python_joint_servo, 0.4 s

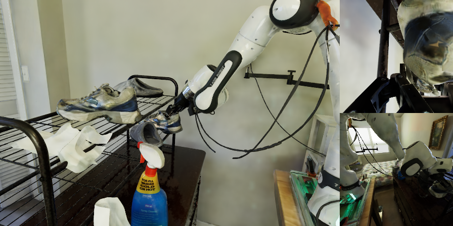R joints -28 25 3 -126 -12 194 7, 656 -278 225, 63 -23 -74, 34 94 0, 42. Camera 294 678 529, 34 -90 -27, -93 -37 4
arm.servo_j([-0.497, 0.431, 0.047, -2.197, -0.213, 3.383, 0.128])
arm.gripper.move(0.042)

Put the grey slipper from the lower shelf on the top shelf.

arm.servo_j([-0.514, 0.379, 0.050, -2.241, -0.227, 3.366, 0.132])
arm.gripper.move(0.041)
